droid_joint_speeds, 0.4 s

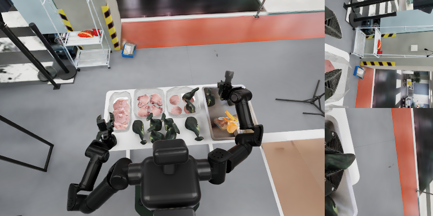R joints -53 -54 23 -85 -88 59 -46, 654 -467 306, 74 -24 -63, -27 -96 6, 23. L joints 38 47 30 -142 63 24 39, 455 422 282, 93 25 -27, 26 -97 -1, 57. Camera -132 31 1374, 49 -2 -87, -5 -100 -1

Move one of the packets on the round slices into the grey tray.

[0.05, -0.01, 0.01, -0.01, 0.03, -0.05, 0.04, 1.00, 0.00, 0.00, 0.00, 0.00, 0.00, 0.00, 0.00, 0.39]
